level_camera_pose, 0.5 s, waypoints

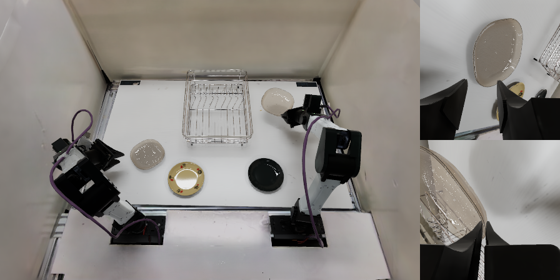R 340 871 643, -3 71 70, 24 68 -69, 3. L -394 862 425, 32 71 63, 60 -66 44, 39. Camera 952, -1 86 51, 100 1 0
R585718411497571570524568431003 L402716356532571563560434544039

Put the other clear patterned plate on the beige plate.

R585718411496572570524568431000 L406719355539570560555430546040
